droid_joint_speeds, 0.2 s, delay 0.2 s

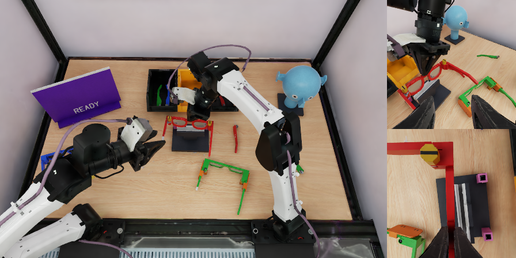R joints 34 121 116 -75 -21 -47, 337 -5 170, -6 39 -92, 99 -11 -11, 6. L joints -43 42 47 -26 12 1, 183 82 307, 53 -77 -34, -81 -58 4, 33. Camera -164 -6 964, 50 -1 -87, 0 -100 1

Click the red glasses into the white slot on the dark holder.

[0.00, 0.01, 0.03, -0.02, -0.01, 0.02, 1.00, 0.00, 0.00, 0.00, -0.02, 0.01, 0.00, 0.63]
